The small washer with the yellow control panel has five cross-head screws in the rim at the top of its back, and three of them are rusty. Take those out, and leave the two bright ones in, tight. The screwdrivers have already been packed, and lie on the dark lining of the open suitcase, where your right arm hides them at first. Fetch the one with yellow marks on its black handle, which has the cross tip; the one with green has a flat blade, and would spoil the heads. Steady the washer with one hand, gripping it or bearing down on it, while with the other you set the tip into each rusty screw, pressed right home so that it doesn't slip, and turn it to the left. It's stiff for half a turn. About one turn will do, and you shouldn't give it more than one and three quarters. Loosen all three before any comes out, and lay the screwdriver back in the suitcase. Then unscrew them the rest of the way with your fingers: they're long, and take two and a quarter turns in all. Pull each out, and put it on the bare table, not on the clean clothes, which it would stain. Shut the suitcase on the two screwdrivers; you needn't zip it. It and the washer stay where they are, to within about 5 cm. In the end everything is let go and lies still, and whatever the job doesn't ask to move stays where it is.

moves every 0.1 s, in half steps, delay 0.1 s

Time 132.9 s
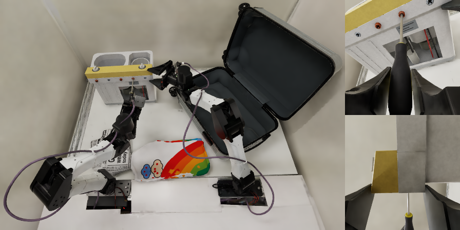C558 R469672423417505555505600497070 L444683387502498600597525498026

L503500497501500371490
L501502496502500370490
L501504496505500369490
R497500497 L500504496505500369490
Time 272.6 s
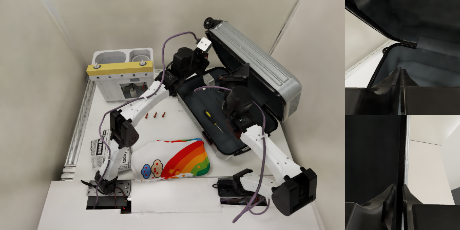C558 R562632385526482595470405490011 L538654416573509568568496427000

R471528482504500506500
R471530480504500506500 L499506502
R474528483503500508500 L501506503
R480524486503500508500 L502506501
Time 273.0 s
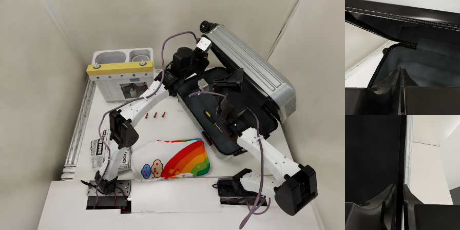C558 R558636383525482595469405490012 L538654416573509568568496427000

R484520487503500508504 L502504501
R484520487503500508500 L502504501
R483520489505500509500 L501504503
R483518489505500509500 L502504501
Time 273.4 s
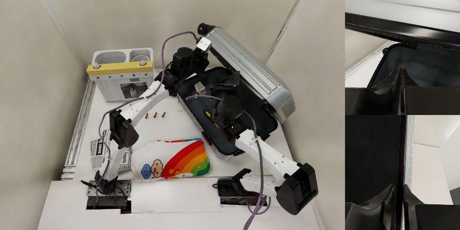C558 R555638381525482595470405490013 L538654416573509568568496427000

R487514490505500509500 L502504501
R491510494505500509500 L502504501
R495508496505500509500 L501504503
R497506497505500509500 L501504503
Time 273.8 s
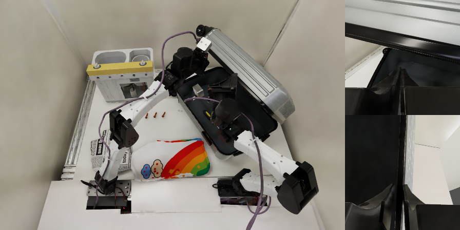C558 R554639381525482595469405490013 L538654416573509568568496427000

R497506497505500509500 L501504503
R497506497505500509500
R497504497505500509500
R501502498503500508500
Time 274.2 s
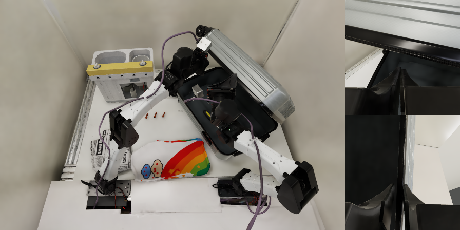C558 R553640380525481595470405489013 L538654416573509568568496427000

R503500499503500508500
R503500499504500506500
R503500499502500505500
R503500499502500505500
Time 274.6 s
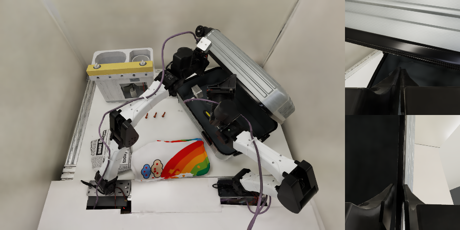C558 R553640380525481595470405488013 L538654416573509568568496427000

hold
hold
L502506501
L502508501
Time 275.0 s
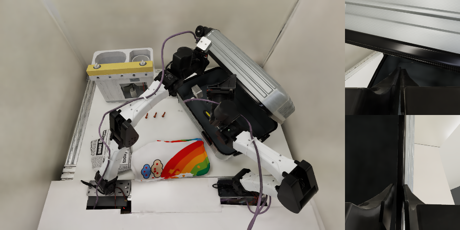C558 R553640380525481595471405488013 L538653416573508568568496427000

L502508501
R502500501499502502504 L502508501
R504500501499502502532 L502508501
R504500501500502500532 L502508501
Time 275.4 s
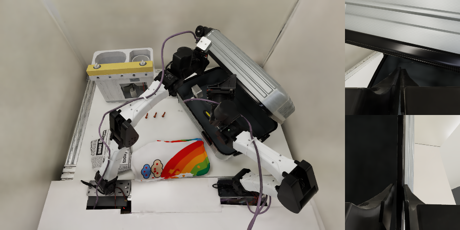C558 R553640380525480595475404486020 L538653416573508568568496427000

R502500501498502495525 L501508503
R495502502493500486500
R494504504491500484500
R494504504491500484500
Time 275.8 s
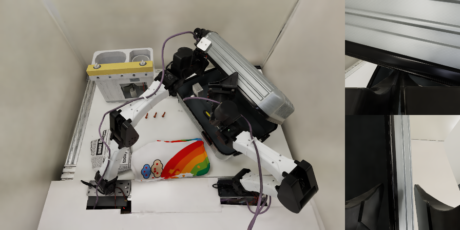C558 R554639380527479594479403485045 L538654416573510568569496427000

R494504504493500486500 L502496501
R485506479493498495500 L502496501
R478510453496496505500 L502496501
R473512427497496514500 L502496501
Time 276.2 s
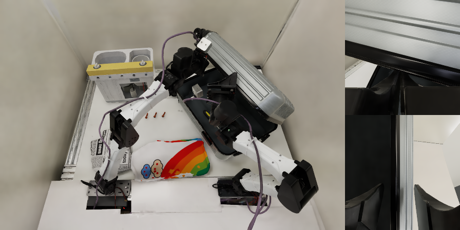C558 R551640378525482595475404488045 L538654416573510568569496427000

R480516415496498520500 L502496501
R482516420496498522500 L502496501
R475506428496496526500 L502496501
R462492449496490526500 L500496500
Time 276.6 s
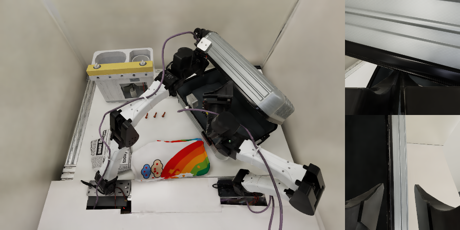C558 R545638365520483597484402486046 L538655416573510568569496427000

R450476468494486526500 L500496500
R455464482497484525500 L500496500
R446456489497480525500 L488514493
R438462493496478522500 L473534487502500501500
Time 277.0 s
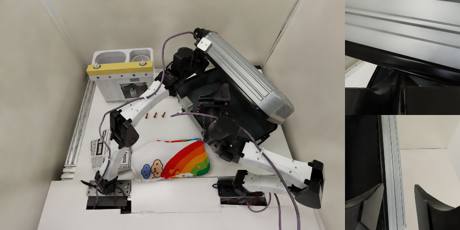C558 R538632360514486598497401486046 L538655417573509568569496427000

R431464494495476519500 L461548480
R449480497496482516500 L447528471
R472498500496490509500 L441496470512498492500
R486510503496494505500 L450478474513498490500
